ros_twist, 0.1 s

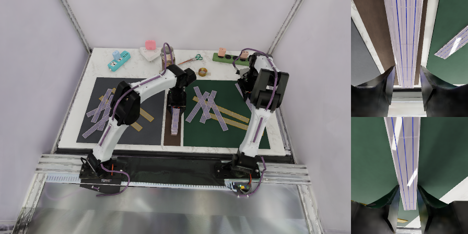R 396 -419 16, -1 -1 -100, 28 -96 1, 27. L 279 -29 51, -1 1 -100, -7 -100 -1, 40. Camera -199 -35 866, 49 1 -87, 1 -100 -1

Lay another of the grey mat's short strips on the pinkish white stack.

right_twist: {linear: {x: 0.000, y: 0.000, z: 0.000}, angular: {x: 0.00, y: 0.00, z: 0.00}}
right_gripper: {position: 0.020}
left_twist: {linear: {x: 0.001, y: 0.002, z: 0.039}, angular: {x: 0.00, y: 0.00, z: 0.00}}
left_gripper: {position: 0.041}
